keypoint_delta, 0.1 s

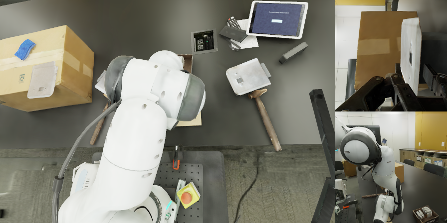R -402 839 385, -81 6 58, 4 100 -4, 38. Camera 954, -19 94 28, 98 20 0

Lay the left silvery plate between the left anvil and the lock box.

R488513511498497495495488498
